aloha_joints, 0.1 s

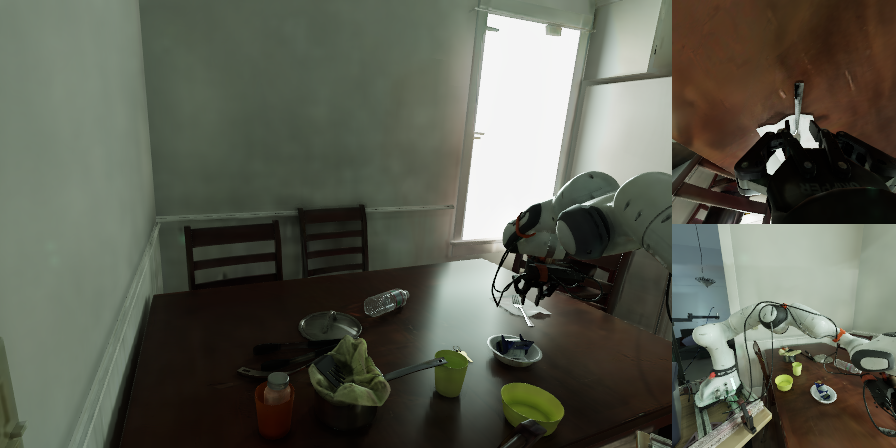R joints -50 67 -21 -59 27 133 -8, 379 -735 62, 8 -19 -98, 90 44 -1, 37. Camera 195 587 575, 59 -77 -23, -79 -62 4
[-0.868, 1.167, -0.375, -1.024, 0.471, 2.325, -0.148, 0.43]

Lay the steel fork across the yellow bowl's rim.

[-0.889, 1.247, -0.346, -0.967, 0.484, 2.392, -0.194, 0.43]
